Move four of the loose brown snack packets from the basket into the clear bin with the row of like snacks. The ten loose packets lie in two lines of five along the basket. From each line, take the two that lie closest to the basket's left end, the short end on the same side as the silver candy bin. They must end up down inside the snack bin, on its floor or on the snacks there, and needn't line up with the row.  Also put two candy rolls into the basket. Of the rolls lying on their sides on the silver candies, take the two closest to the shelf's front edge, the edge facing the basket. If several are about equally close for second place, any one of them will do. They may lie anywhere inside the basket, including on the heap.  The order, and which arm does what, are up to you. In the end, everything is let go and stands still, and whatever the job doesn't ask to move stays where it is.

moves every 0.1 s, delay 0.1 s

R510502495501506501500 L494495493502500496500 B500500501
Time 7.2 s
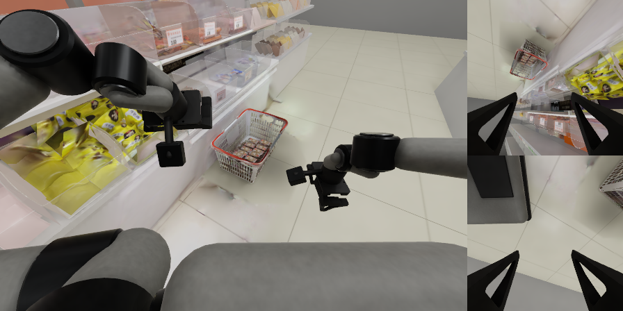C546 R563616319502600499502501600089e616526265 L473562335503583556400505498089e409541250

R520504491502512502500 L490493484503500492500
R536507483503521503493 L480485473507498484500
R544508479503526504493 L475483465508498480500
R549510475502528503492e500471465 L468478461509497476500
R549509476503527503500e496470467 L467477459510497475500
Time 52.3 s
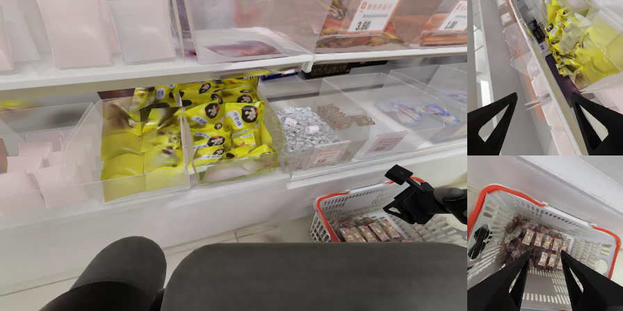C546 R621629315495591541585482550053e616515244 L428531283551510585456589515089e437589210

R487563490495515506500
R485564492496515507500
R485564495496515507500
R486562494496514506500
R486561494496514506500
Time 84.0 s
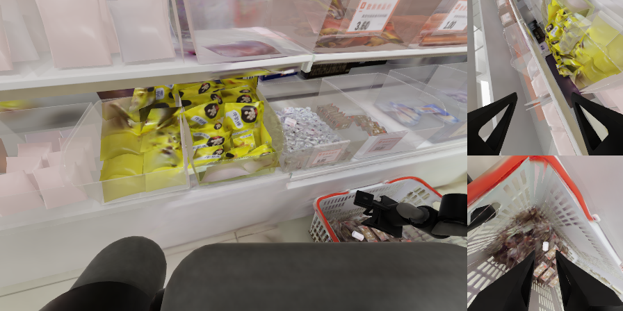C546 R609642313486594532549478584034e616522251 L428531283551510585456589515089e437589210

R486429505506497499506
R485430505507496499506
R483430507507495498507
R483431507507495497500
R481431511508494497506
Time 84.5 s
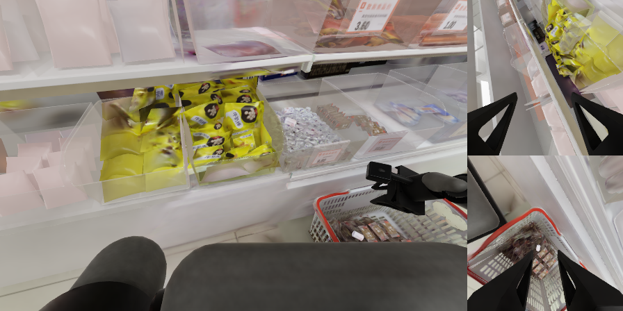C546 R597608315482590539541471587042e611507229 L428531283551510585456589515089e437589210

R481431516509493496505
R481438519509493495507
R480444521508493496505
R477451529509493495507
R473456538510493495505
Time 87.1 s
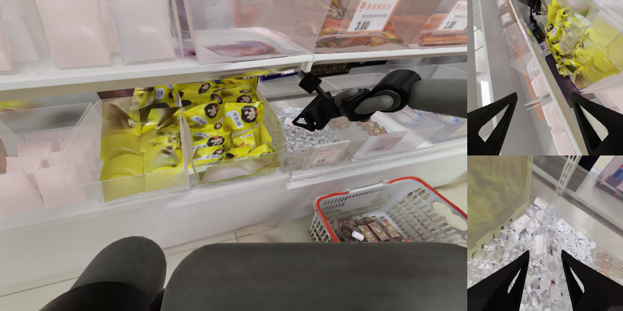C546 R553584372458568560568480570054e611521271 L428531283551510585456589515089e437589210

R493509501497499499500
R494509503497499499500
R495509505497499499500
R495510505497498499495
R495511504497498500495
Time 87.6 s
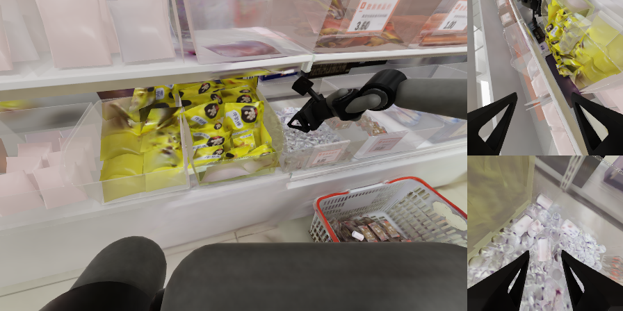C546 R550587373458571557567482572054e610523275 L428531283551510585456589515089e437589210

R497509502497499500492
R499505501498499499495
R499502501500499499492
R500501501500499499492
R500501501500500500492
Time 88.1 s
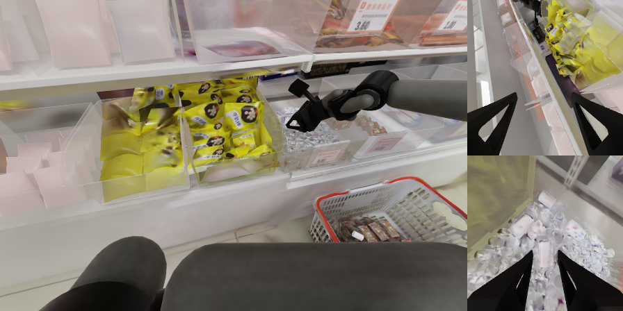C546 R549590374457573554566484573040e609525277 L428531283551510585456589515089e437589210

R500501501500500500492
R500501500500500500492
R500501500500500500492
R501501500500500500492
R501501500500500500492
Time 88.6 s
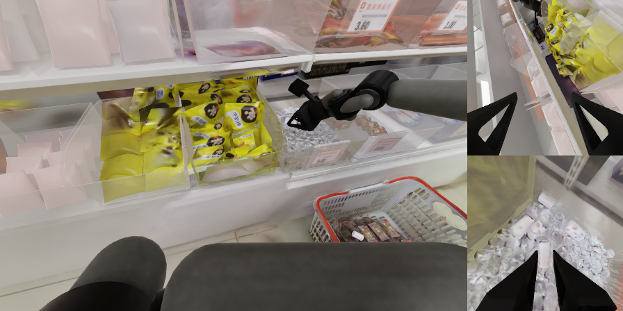C546 R549589374457573554566484573025e608525277 L428531283551510585456589515089e437589210

R500501500500500500492
R501501500500500500492
R501502500500500500495
R501501500500500500495
R501497499500500500506
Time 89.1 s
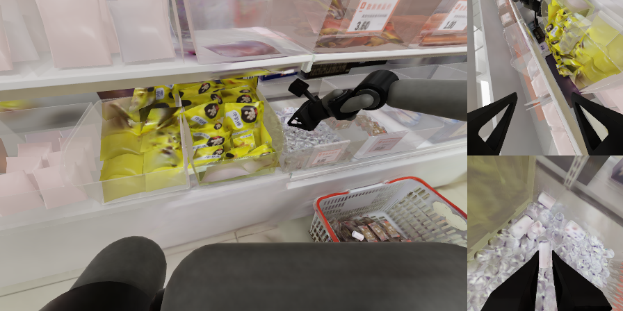C546 R549589374457572554566484573020e609525277 L428531283551510585456589515089e437589210

R501494498
R503489495503501500500
R506486492505502501500
R509484492506503501500
R510487492505503501500
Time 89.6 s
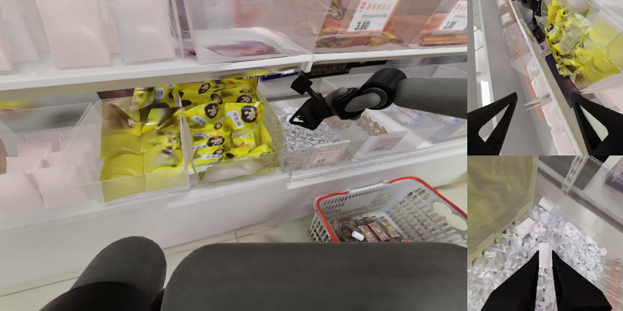C546 R550586373457570557567482572020e610523275 L428531283551510585456589515089e437589210

R506492495503502501500
R502495498
R500498500
R499498500
hold
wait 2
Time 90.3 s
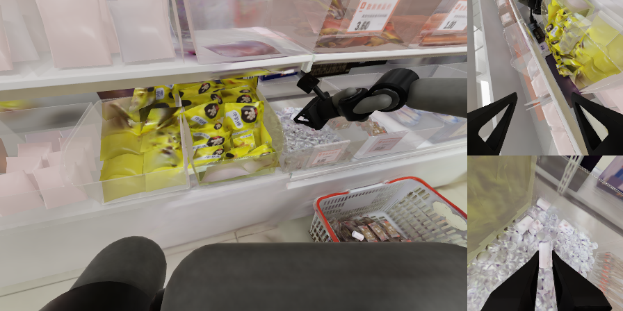C546 R552583371458568560568480570020e611521271 L428531283551510585456589515089e437589210

hold
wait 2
R511496493503496491500
R521492486506492481500
R528485479507490477500
R529482476506490478500
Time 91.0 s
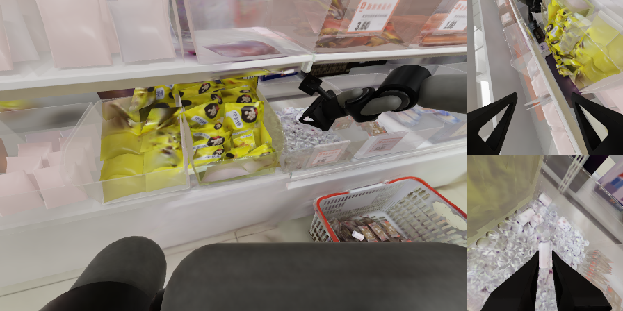C546 R556581367464570562559466573020e612517266 L428531283551510585456589515089e437589210

R528480472504491480500
R527479470503492481500
R525479465501493484500
R525479462500493485500
R526482459498495488500
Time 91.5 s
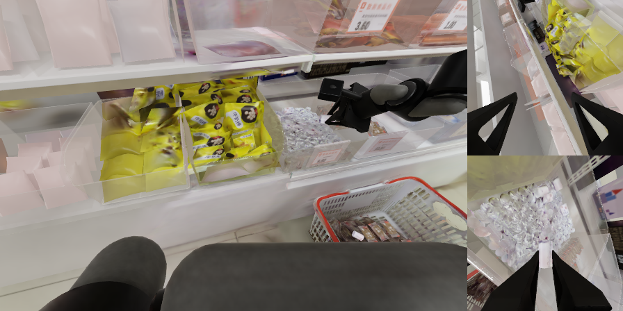C546 R568571350477577560531448579020e612506246 L428531283551510585456589515089e437589210

R525485457497496491500
R526494454496498494500
R527501452494500496500
R531516449491504499500
R534527448490507501500
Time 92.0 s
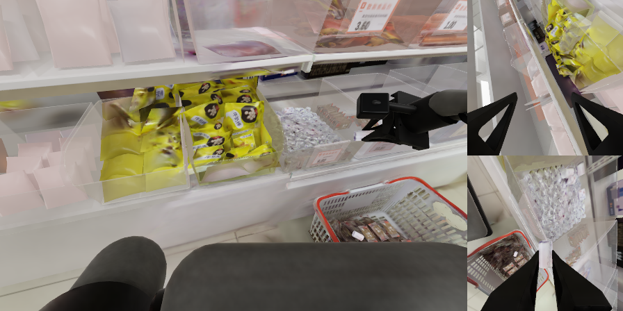C546 R579569327483584552521452585020e607503219 L428531283551510585456589515089e437589210

R535543454488509502500e487514467
R534550461488509502500e494513482
R533552472490508501500
R531554477491507500500
R530565476488508500500
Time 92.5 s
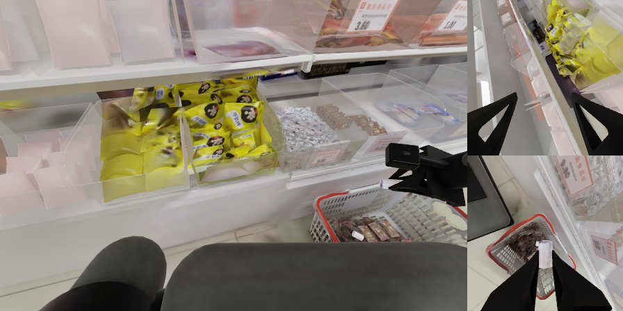C546 R594591306485591538536469588020e603507208 L428531283551510585456589515089e437589209

R529567480488507500500
R525566486490505500500
R524568487490504499500
R522571487489504498500
R522571489490503498500
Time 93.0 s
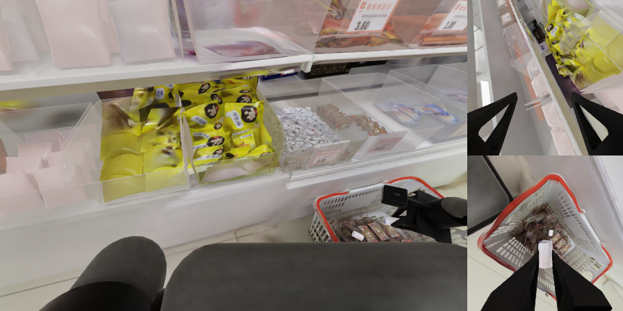C546 R610622298491597524548483586020e611509229 L428531283551510585456589515089e437589210

R521571491490503498500
R521571493490503498500
R518571496491502498500
R517573494491502498500
R514568493491502498500
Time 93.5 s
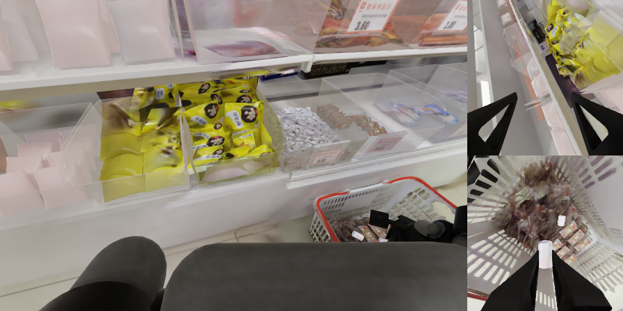C546 R623652295497599511553492585020e616524255 L428531283551510585456589515089e437589210

R511561493492503498500
R505545494494503500500
R501533494495502501500
R499517496497501501516
R497508498499500501516
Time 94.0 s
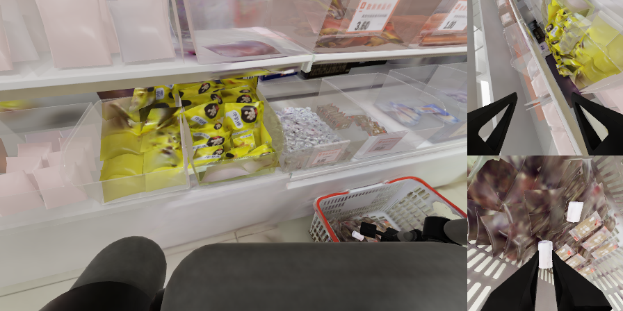C546 R631676294501600501557499582020e614545267 L428531283551510585456589515089e437589210

R497504498499500501511
R497504498
R497504498
R497504498
R498503499
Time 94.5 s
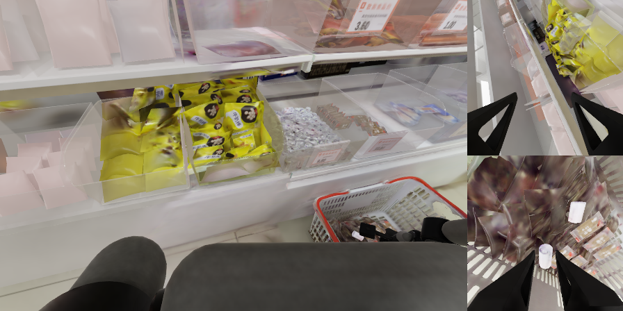C546 R631678293500600500557500582035e614547267 L428531283551510585456589515089e437589210

R499502500
hold
hold
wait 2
R500490500
R500478500
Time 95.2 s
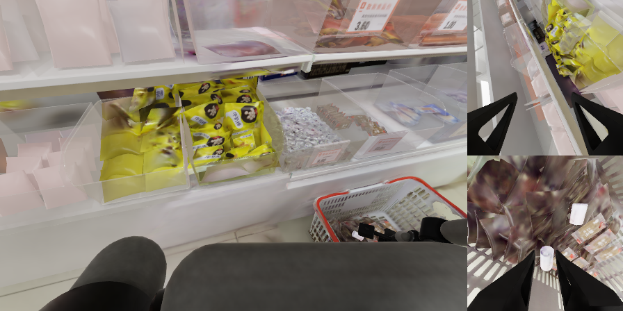C546 R630678293500600500557500582035e614545267 L428531283551510585456589515089e437589210

R500458504501500500505
R508444503501500498505
R508434506502501498518
R505430510502500498516
R505437511502500498521
